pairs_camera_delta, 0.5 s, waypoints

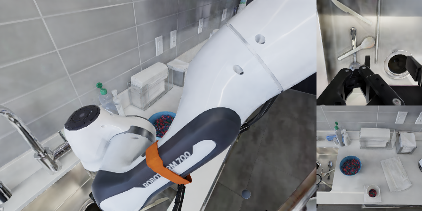R -132 282 507, 4 76 65, -60 53 -59, 60. Camera 584, -4 -77 -63

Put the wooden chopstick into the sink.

position x=+5 y=+0 z=-5 rotation rx=-1.1 ry=+0.4 rz=-0.4 grip=+1
